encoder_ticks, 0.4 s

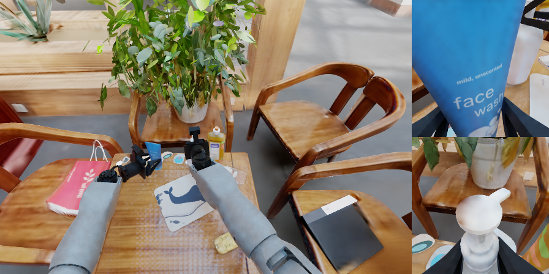R joints -26 6 32 59 -16 -16 -19, 774 112 150, 90 19 -39, 21 -98 0, 32. L joints 15 23 -7 -61 13 -3 47, 712 283 112, 71 -66 -27, -68 -73 1, 49. Torso joints -395. Base. Camera 159 59 829, 69 0 -72, 0 -100 0
1753,2118,2412,2718,1870,1868,1829,32,2224,2310,1973,1355,2198,2012,2582,49,-395,0,0,2048

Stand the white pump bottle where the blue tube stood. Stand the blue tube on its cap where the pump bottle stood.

1751,2115,2421,2720,1856,1869,1828,55,2224,2310,1973,1354,2198,2012,2582,15,-395,0,0,2048
